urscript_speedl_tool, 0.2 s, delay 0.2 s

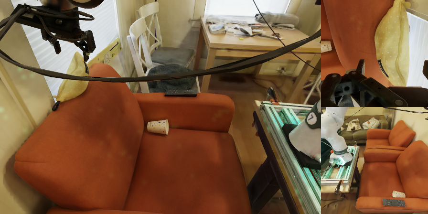R -277 263 556, -16 96 21, -97 -19 14, 88. Camera 803, 2 64 77, 100 -3 0

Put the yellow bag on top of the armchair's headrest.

speedl(in_tool([-0.002, 0.001, 0.000, 0.00, 0.00, 0.00]), a=5)
rq_move(0)
